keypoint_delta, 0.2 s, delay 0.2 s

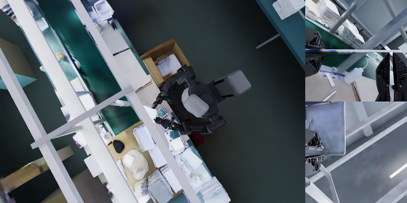R -3 1209 12, -55 -56 -62, 4 -76 65, 8. L 22 1306 -105, -90 26 36, 44 59 68, 10. Camera 1529, 0 100 6, 100 0 0

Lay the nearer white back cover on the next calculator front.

R502501502498514489499490509 L499499498495494493504506506
